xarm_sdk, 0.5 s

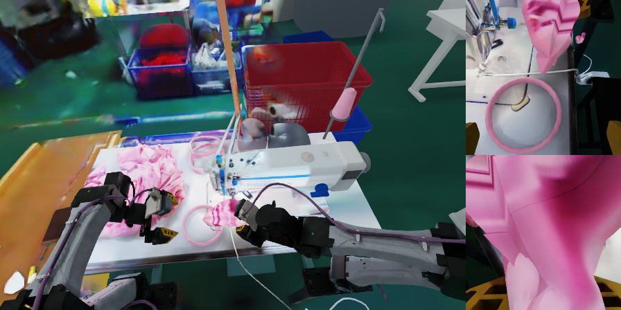R 159 -19 248, 47 63 -62, 82 -58 4, 28. L 179 184 290, 5 -82 -57, -100 -8 3, 89. Camera -91 11 907, 62 -3 -78, -8 -100 -3
right.set_servo_cartesian([159.1, -19.5, 248.4, 176.4, -51.9, 57.6])
right.set_gripper_position(257)
left.set_servo_cartesian([178.7, 184.0, 289.6, 177.3, -55.1, -83.2])
left.set_gripper_position(817)

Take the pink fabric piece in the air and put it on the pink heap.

right.set_servo_cartesian([152.3, -1.2, 259.8, 179.2, -55.0, 60.8])
right.set_gripper_position(0)
left.set_servo_cartesian([172.0, 160.9, 304.1, 179.0, -57.3, -89.0])
left.set_gripper_position(822)
